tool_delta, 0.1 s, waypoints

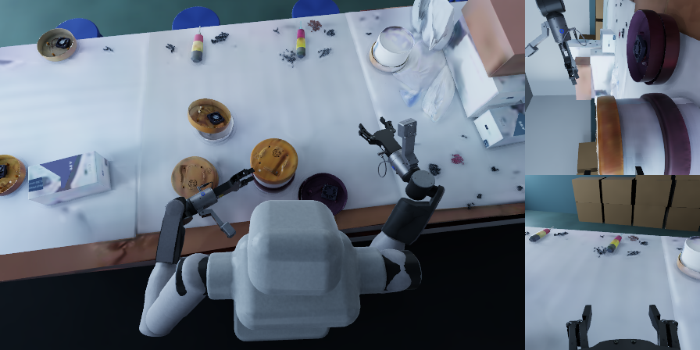R 350 898 484, -33 28 90, 94 5 33, 70. L -60 982 335, 84 12 52, -9 99 -8, 55. Camera 1136, -2 95 32, 100 2 0

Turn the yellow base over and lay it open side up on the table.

L500498511500500500499
